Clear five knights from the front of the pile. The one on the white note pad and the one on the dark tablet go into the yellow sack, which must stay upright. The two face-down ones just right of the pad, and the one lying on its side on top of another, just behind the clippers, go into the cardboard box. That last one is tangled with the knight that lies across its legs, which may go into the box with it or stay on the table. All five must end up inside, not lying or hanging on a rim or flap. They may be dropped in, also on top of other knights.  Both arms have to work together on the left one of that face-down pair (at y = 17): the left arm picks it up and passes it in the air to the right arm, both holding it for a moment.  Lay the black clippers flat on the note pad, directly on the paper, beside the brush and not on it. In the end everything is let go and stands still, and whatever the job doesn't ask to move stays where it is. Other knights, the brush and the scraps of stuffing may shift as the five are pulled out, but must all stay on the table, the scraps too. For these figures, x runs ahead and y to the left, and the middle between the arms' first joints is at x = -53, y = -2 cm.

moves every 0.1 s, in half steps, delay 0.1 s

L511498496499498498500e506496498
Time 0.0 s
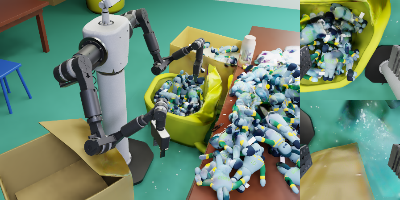C534 R511776537498600500537501407080e445755530 L584789743497600501469500405080e525769765

L546488479496492489500e520486491
L590474461494484479500e536474483
L626458448492480473500e553458476
L649442437488476466500e563448473
L669424432486474461500e567438469
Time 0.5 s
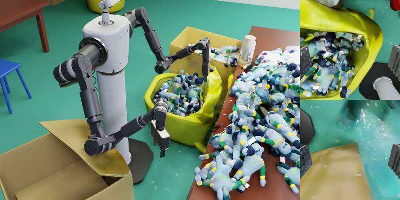C534 R511776537498600500537501407080e445755530 L610783733517598497484499401080e534761761

L674406434485474459500e569428466
L670392436483474459500e567424467
L659384440481478460500e562422471
L637384448483484464500e552426475
L613394459486486469500e543434478
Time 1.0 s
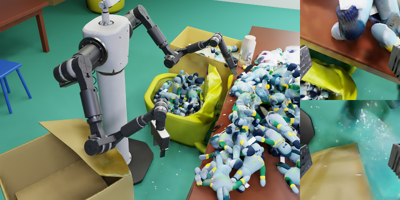C534 R511776537498600500537501407080e445755530 L653759718553584490504486401080e548746754

L582412468489490476500e532448484
L546444481493494486500e520466491
L516474492496498495500e509484497
L503490497
L502492499
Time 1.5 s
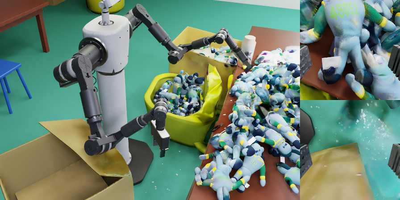C534 R511776537498600500537501407080e445755530 L664747713563577489507481402080e553737751

L501494497
L501494497
L500496500
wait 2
L517526494e500498500
L548586485e499500498
L560636484e499500498
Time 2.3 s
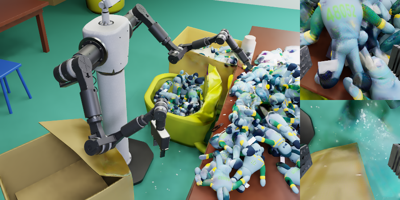C534 R511776537498600500537501407080e445755530 L670754711564576488506480402080e554737751

L542620491e499500498
L515554499e500500500
L501512502
hold
hold
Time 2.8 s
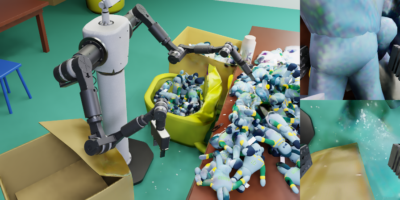C534 R511776537498600500537501407080e445755530 L675770710562577489507481402080e553737751

hold
hold
L500502500500498500460
L500500500500498500460
L500500500500500500460
L500500500500500500460
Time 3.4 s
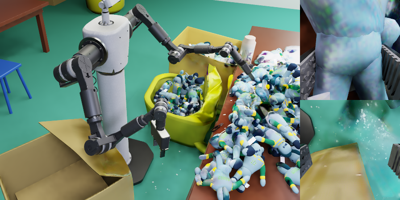C534 R511776537498600500537501407080e445755530 L675769711563577489507481402054e553737751

L500500500500500500460
L500500500500500500460
L498454501
L496410501500498500490
L474396511497488503490
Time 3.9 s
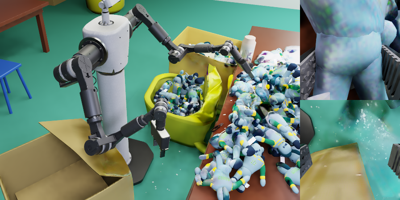C534 R511776537498600500537501407080e445755530 L674761711562578490508481402054e554736750

L451406522492480507490
L436424528491474510490
L426432531491470512490
L422438531490470514490
L422438531490470512490
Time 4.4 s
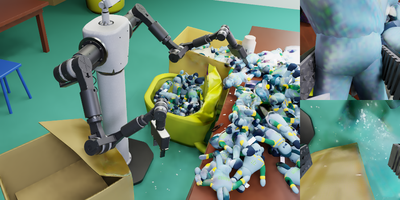C534 R511776537498600500537501407080e445755530 L656742720554584500535477409053e555732746

L422436532490470512490
L421438533490470514490e507480491
L422434532490470512490e511474494
L426434536491470512490
L423436534491470512490
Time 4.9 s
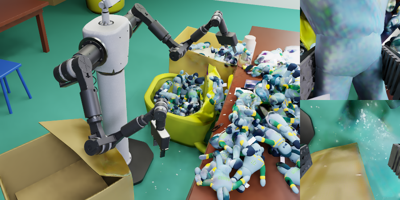C534 R511776537498600500537501407080e445755530 L634725729541591507564477426053e555727741

L422434532491470510490
L457462516494484506490
L494488500e507492508
Le504500511
hold
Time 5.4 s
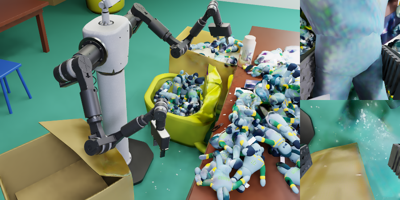C534 R511776537498600500537501407080e445755530 L625717733536593508574477436053e557722739

hold
hold
L500510500e496510501
L499542503502496499490e486534503
L494588506503490501490e471566508
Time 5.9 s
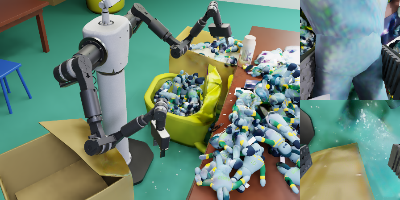C534 R511776537498600500537501407080e445755530 L625720734536593509575477437053e554728740

L484630510504488505490e454592513
L474660516506486506490e435612520
L460686523508484505490e413628525
L439702531508482505490e393636533
L419708536508482505490e376632539
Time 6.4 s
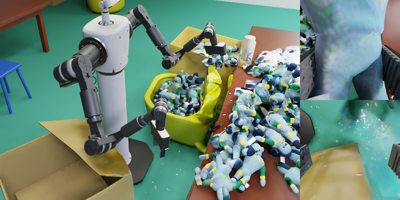C534 R511776537498600500537501407080e445755530 L617761739532593519584482449054e536753745

L403704544511486507490e363622544
L389688547509486507490e354606544
L381670548508486505490e353588545
L379650548508490504490e353570547
L383626547506492506490e366552542
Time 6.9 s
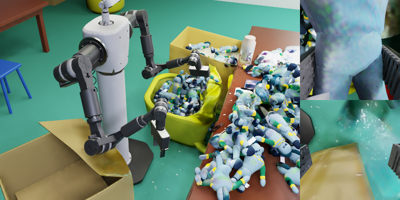C534 R511776537498600500537501407080e445755530 L591805750528591531590487459054e504777756

L399598539506492504490e390534536
L421570529504494505490e416520526
L451540518e450510516
L481516507e479504508
L494504502
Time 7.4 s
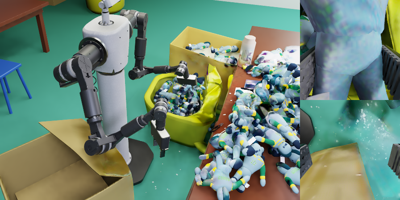C534 R511776537498600500537501407080e445755530 L575821757524591534592490462054e484784762

hold
hold
hold
L502500499500500500527
L500500500500500500527
L500500500500500500519
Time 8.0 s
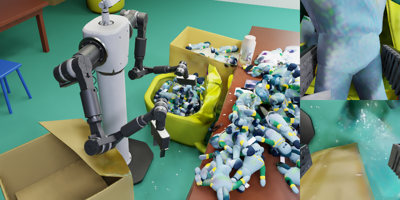C534 R511776537498600500537501407080e445755530 L575820757524591534592490462079e483784762

hold
hold
hold
L528472477497510499500
L556446454494520500500
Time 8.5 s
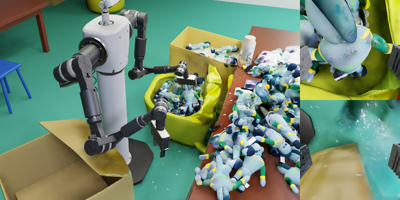C534 R511776537498600500537501407080e445755530 L576819755524591533591490460080e487783762

L570432447491522499500
L573430448492522496500e588478502
L571432449492522496500e587476505
L571430451493522498500
L571428449493522498500
